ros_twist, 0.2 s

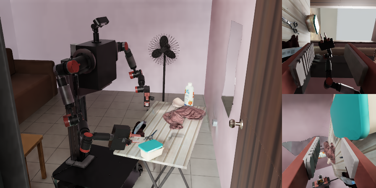R 459 -394 114, 72 65 -26, -27 -8 -96, 28. L 371 29 170, 35 -94 -1, 1 -1 100, 40. Camera 950 -1673 888, -32 88 -34, 94 35 0

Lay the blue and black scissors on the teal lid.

right_twist: {linear: {x: 0.005, y: 0.265, z: -0.029}, angular: {x: -0.45, y: 1.21, z: -0.60}}
right_gripper: {position: 0.028}
left_twist: {linear: {x: 0.000, y: 0.000, z: 0.000}, angular: {x: 0.00, y: 0.00, z: 0.00}}
left_gripper: {position: 0.040}
